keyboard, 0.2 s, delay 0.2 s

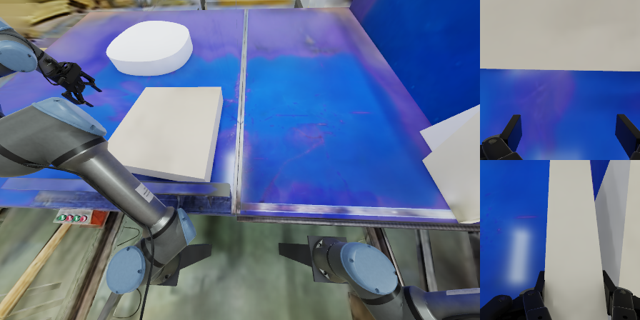R 975 170 295, 0 81 59, 100 3 -4, 51. L -732 507 625, 18 98 12, -16 15 -98, 87. Camera 749, -2 88 47, 100 3 0

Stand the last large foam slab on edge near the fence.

R> d1 f1 z37
